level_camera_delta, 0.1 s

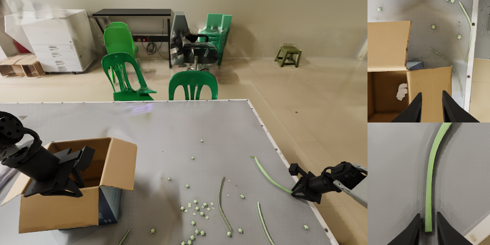R 453 675 394, -33 91 26, 61 0 80, 19. L -256 409 245, 36 93 5, 10 1 -99, 23. Base. Camera 693, 0 63 78, 100 -1 0

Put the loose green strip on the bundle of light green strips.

R497498494498499500501 L517500477500501500501 B500500500
